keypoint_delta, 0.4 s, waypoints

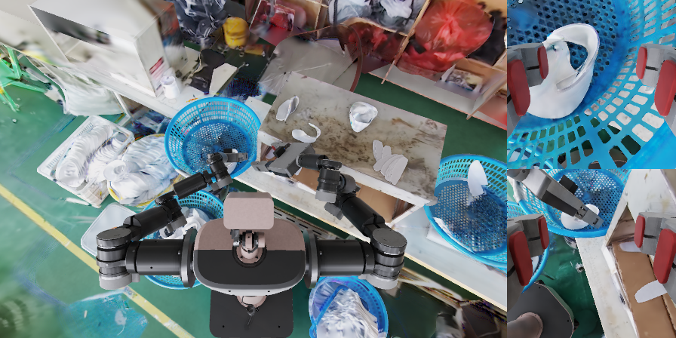R 49 1045 623, -44 74 51, 71 -5 70, 106. L -101 1305 775, 12 84 53, 99 -10 -7, 106. Camera 1028, 0 88 47, 100 0 0

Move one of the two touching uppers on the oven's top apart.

R549384442548537523526467525 L500500500500500500500500500
